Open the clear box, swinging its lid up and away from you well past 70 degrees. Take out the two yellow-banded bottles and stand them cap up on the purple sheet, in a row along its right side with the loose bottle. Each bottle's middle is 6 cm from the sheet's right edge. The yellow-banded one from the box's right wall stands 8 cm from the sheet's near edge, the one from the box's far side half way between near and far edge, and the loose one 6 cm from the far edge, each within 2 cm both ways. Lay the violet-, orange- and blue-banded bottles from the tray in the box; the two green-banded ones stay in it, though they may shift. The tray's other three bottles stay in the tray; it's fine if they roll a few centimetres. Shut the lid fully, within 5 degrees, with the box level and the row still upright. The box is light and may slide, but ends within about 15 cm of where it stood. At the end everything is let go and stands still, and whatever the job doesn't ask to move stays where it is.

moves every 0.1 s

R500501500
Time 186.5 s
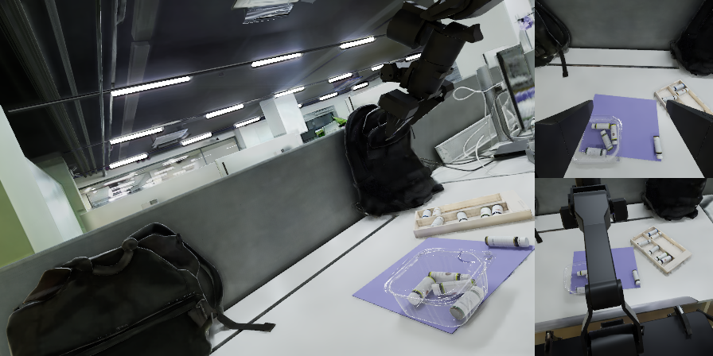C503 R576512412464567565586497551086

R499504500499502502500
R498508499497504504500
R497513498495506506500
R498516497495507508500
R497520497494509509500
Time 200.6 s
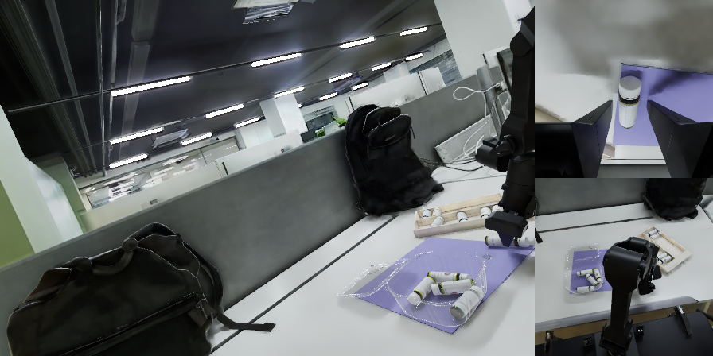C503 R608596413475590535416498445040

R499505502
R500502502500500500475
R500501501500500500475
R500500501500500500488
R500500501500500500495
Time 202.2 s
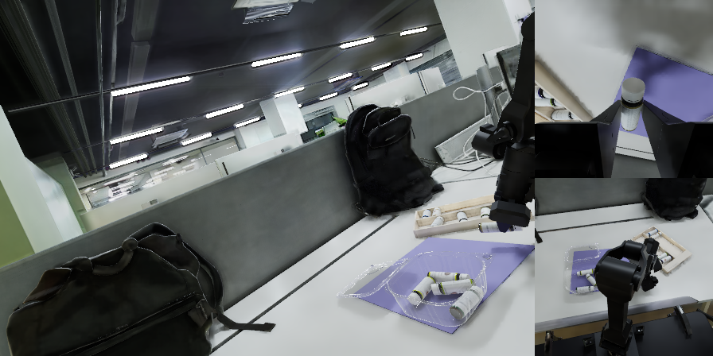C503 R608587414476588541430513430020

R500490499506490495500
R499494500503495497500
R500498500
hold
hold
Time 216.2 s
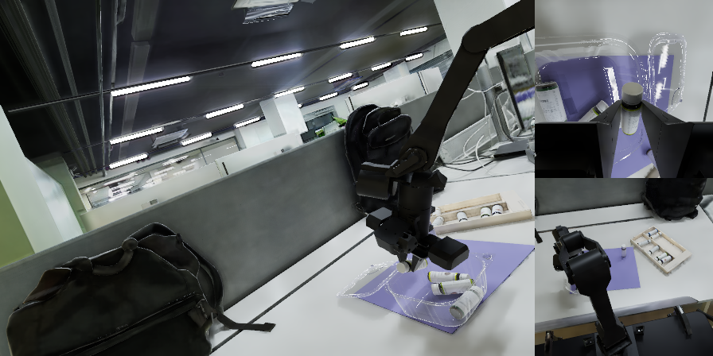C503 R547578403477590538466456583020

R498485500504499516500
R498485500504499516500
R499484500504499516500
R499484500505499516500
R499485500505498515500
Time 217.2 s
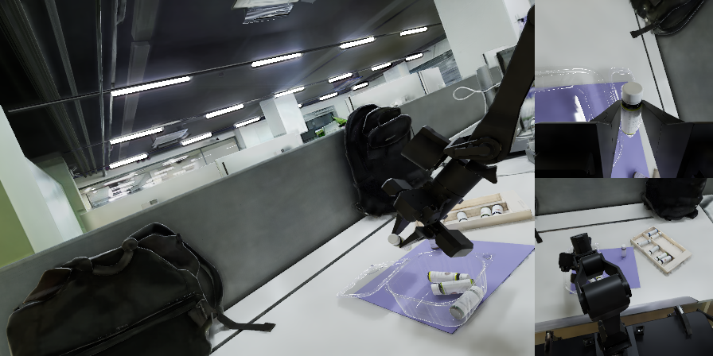C503 R546562403434558549492430571020

R499486500506497511500
R499489500506497509500
R499493500503498505500
R500497500
hold
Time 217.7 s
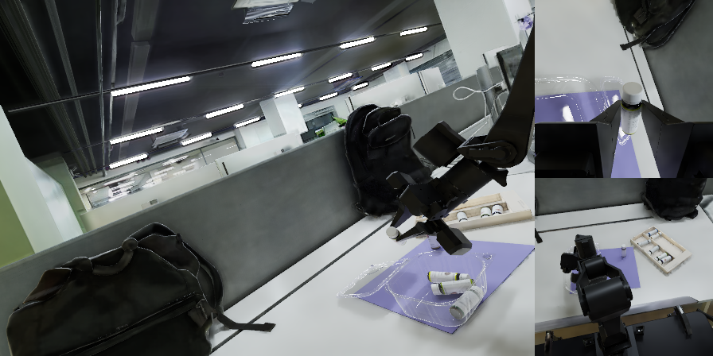C503 R545559403428548550497426567020

hold
hold
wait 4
R501501502500502501500
R505503508497505503500
R511507516493509506500
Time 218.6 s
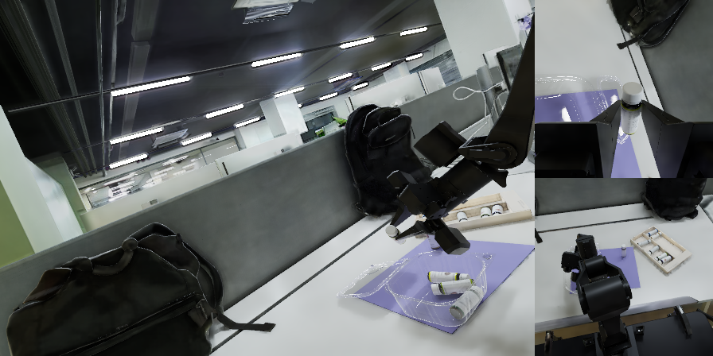C503 R547559405428547552502427568020

R519511524490514509500
R524513528488517512500
R530515531486521515500
R535515532485523517500
R539516531485523519500
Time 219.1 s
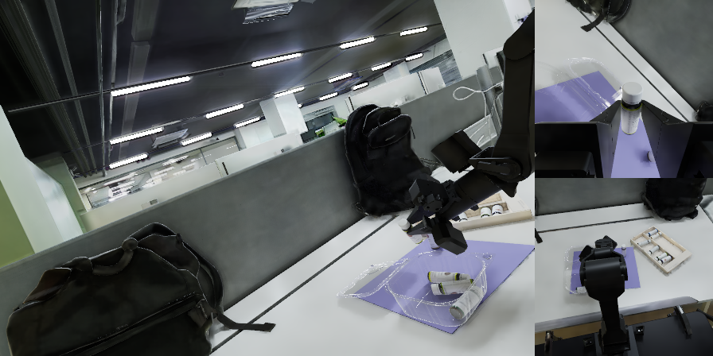C503 R562566420438543565542448574020

R542517529485523520500
R545517525486523521500
R545515521488522521500
R542513516490520519500
R538511513491517517500
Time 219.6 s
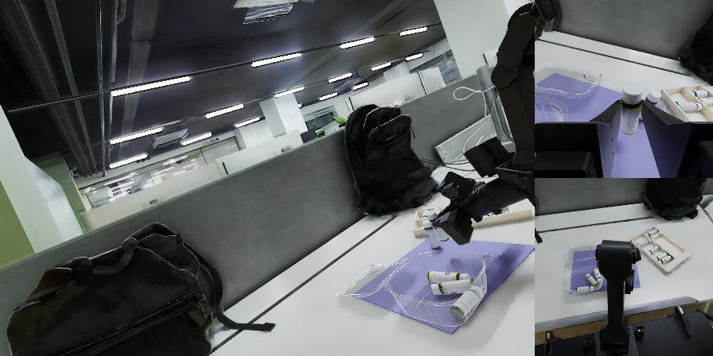C503 R585574430451538579580484557020

R531511508492514515500
R523508505495510511500
R514504502497506507500
R506502500499503503500
R501501499
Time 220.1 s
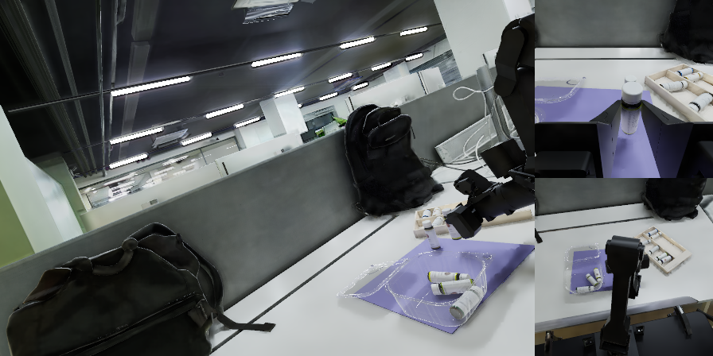C503 R594577432457536582588499547020

hold
hold
hold
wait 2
R500504500
R501507500
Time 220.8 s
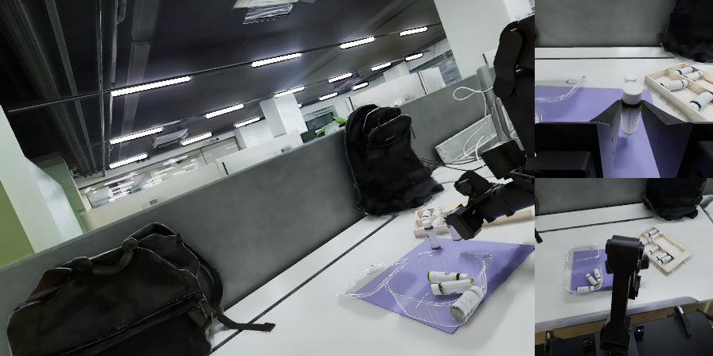C503 R594578432457537583589499546020

R501510500
R500512500
R500514501
R499513501
R499511501501499500500
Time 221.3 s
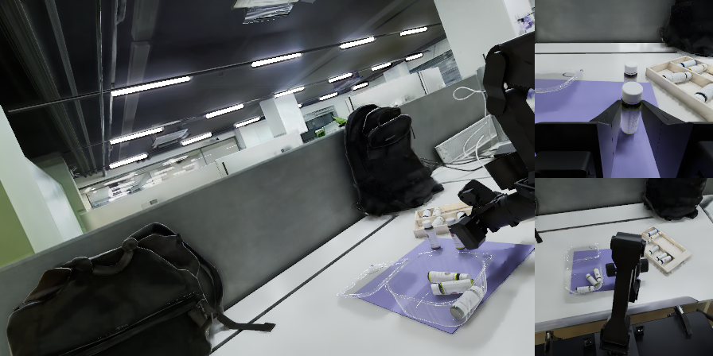C503 R594584432457537583589499546020

R499509500
R500506500
R500504500
R499502501500500499518
R499501501500500499518
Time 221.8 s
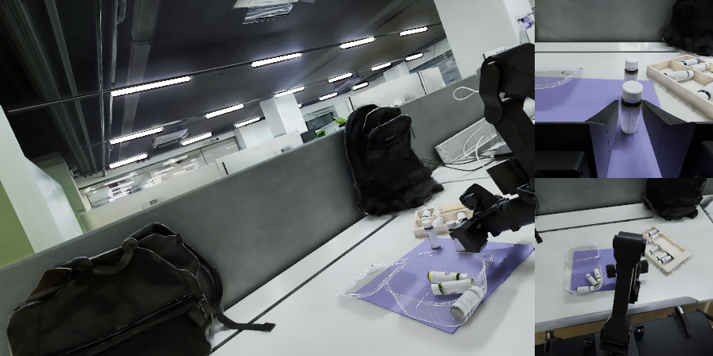C503 R594586432457536583588499547033

R500502500500500500512
hold
hold
hold
hold
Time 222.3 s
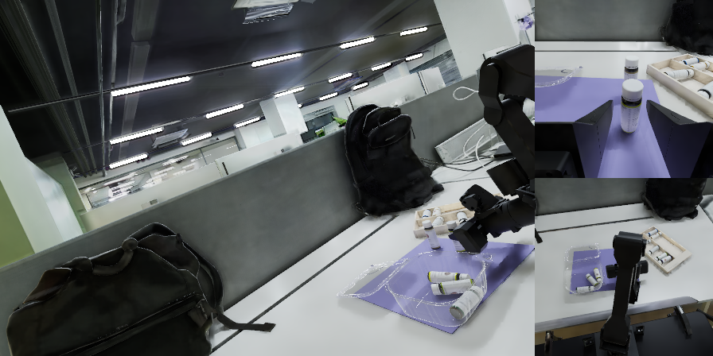C503 R594586432457536583588499547039

R501498497
R503496495
R504493492499501500500
R506492490
R506491489500502500500
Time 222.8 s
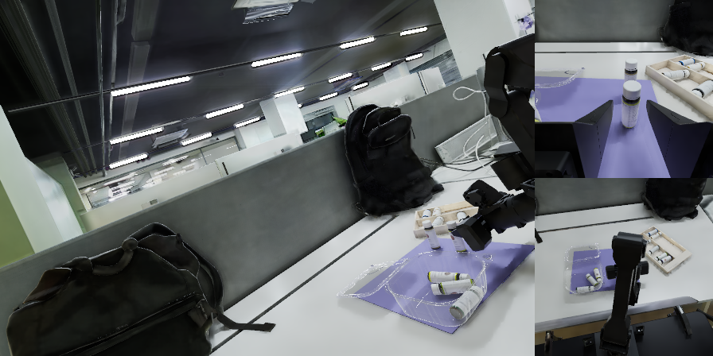C503 R595583429458536583589499546039

R505491490
R502491491497502499490
R501492491494502497490
R498491491491503495500
R496491491489503494500
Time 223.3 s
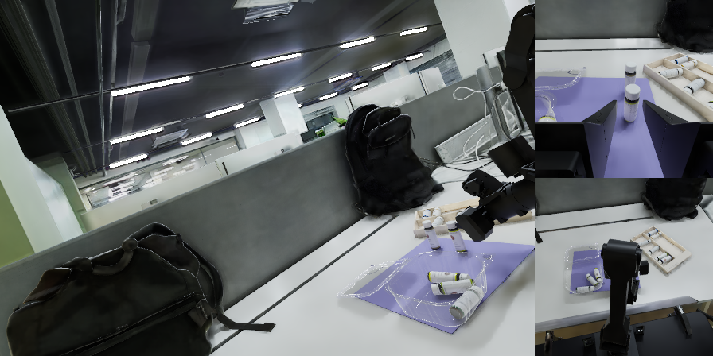C503 R596578424462545581590498543030

R493491491488502493500
R494490493488502492500
R494490492489501491500
R494490492489501491500
R494490492489501490500
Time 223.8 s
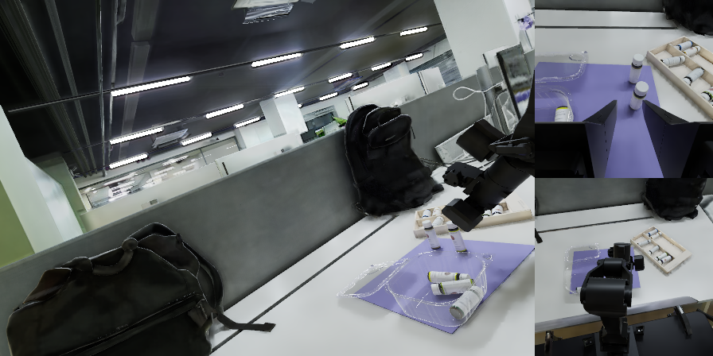C503 R593574420473566570591493542029

R494489492490501489500
R495491494492500490500
R496493495493500491500
R498496498497500495500
hold
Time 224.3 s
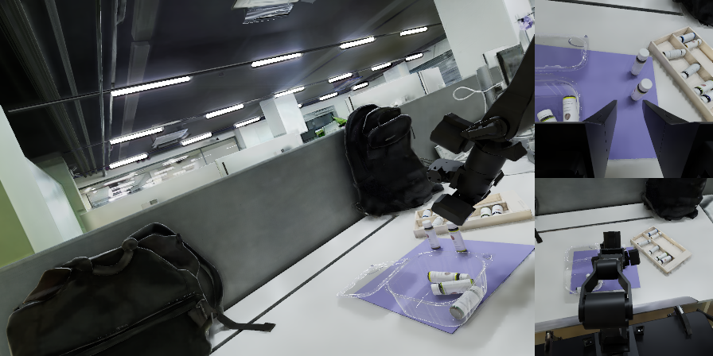C503 R591571417483576563589485543029

hold
hold
hold
R496502498498500500500
R486507493495498497500
R473513487492496493500
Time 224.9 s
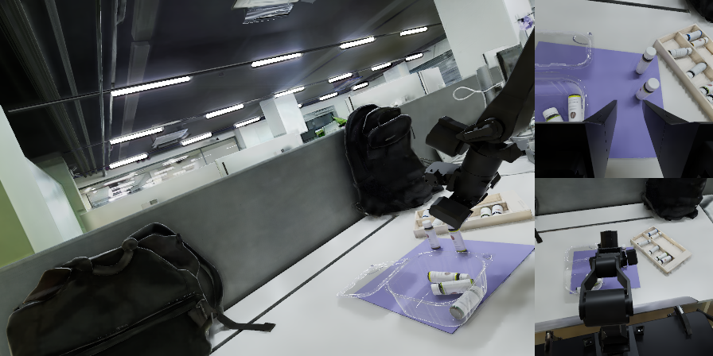C503 R588572415483579559588485545029

R463516481490495489500
R459517475490494486500
R459516470493493484500
R465513471496494484500
R472509475498494487500
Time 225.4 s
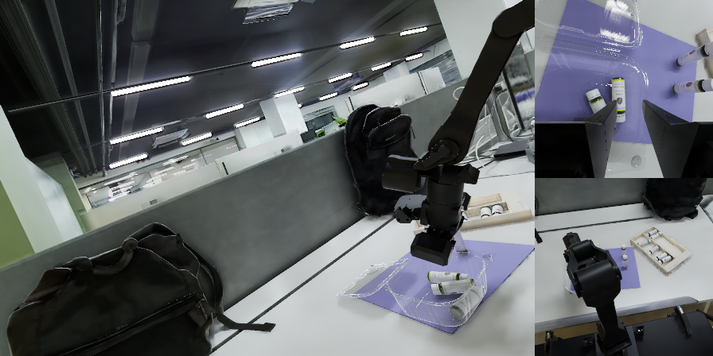C503 R569579402499588547577470557029

R483505485499496492500
R493502494500499496500
hold
hold
hold
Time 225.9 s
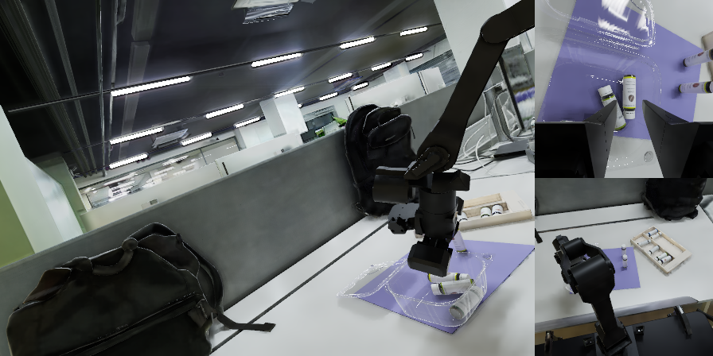C503 R566580400503588547573466559029

hold
R501504501
R502506502500502500500
R504511502499503500500
R505513503499503500500
R505514504500503500500
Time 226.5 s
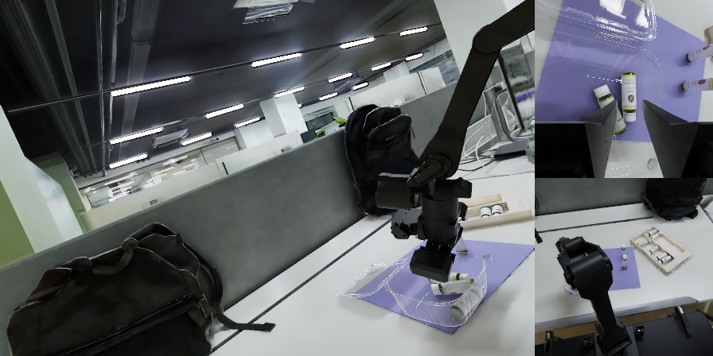C503 R568584401504588546576467557029

R505514503500503500500
R505514502500504500500
R505514503499504500500
R504513503
R503511503
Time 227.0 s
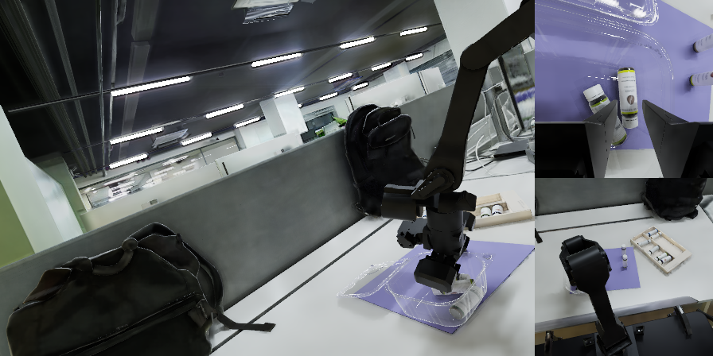C503 R570591402506589546579467552029

R503510502
R503510501
R501509499498500504500
R499509497495500507500
R497507496493500509500
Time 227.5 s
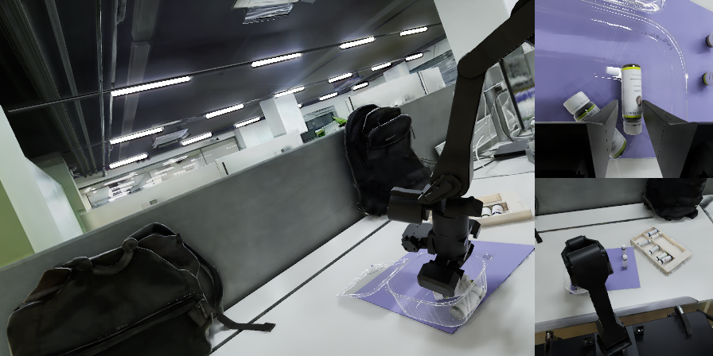C503 R570595403501590543581474553028

R496504496492500510500
R498502496495499506487
R499500498498500502487
R501501499500500500494
R500499501500500501495
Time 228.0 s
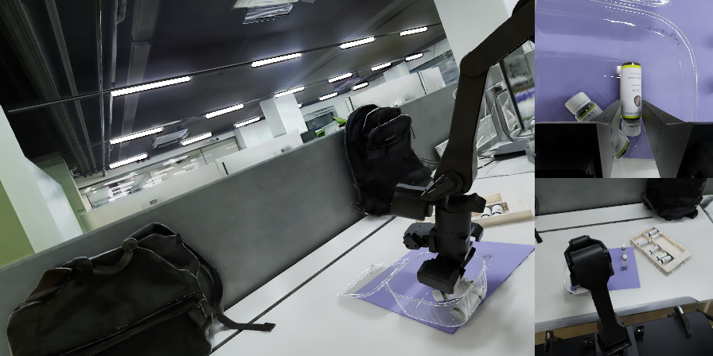C503 R569596402494592538582483555021

R500500500500500500495
R500500499500500500505
R499496499
R499493499
R498489499
